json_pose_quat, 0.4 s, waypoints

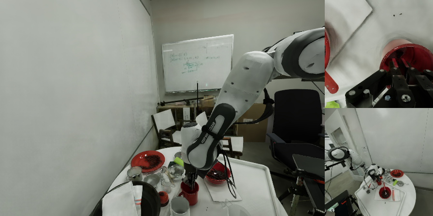R 614 54 74, 1 0 -100, 19 98 0, 6. Camera 394 566 632, 56 -79 -24, -82 -56 -8
{"arm": {"position": [0.614, 0.054, 0.074], "rotation": [0.004, 0.093, 0.996, 0.000], "gripper": 0.006}}

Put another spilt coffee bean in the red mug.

{"arm": {"position": [0.618, 0.066, 0.060], "rotation": [-0.002, 0.106, 0.994, -0.001], "gripper": 0.000}}
